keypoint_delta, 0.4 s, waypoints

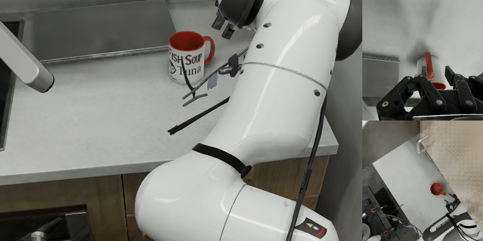R 97 707 1090, -45 85 -26, 43 -4 -90, 40. Camera 990, 0 67 74, 100 0 0

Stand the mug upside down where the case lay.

R496509511492496498506500495
